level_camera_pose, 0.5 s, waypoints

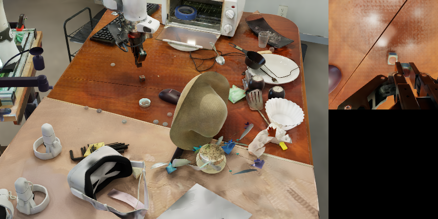R -106 926 1384, 1 100 2, -41 -1 91, 16. Camera 1009, 0 65 76, 100 0 0
R473731596501600502459499591016

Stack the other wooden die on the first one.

R476734595501600500461501592006
